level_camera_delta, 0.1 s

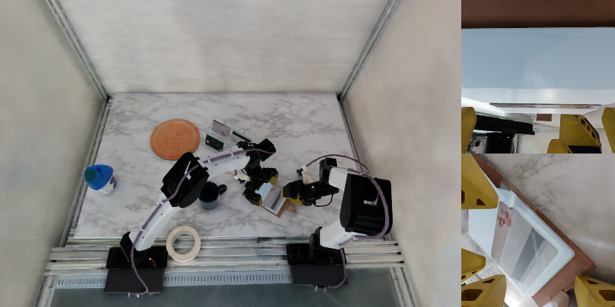R 239 942 371, -66 75 6, 74 67 -6, 49. L 163 941 388, 45 83 -33, 57 2 82, 93. Camera 970, 2 86 51, 100 -2 0

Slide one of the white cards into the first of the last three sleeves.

R501502498499499499501 L504492503501499498500
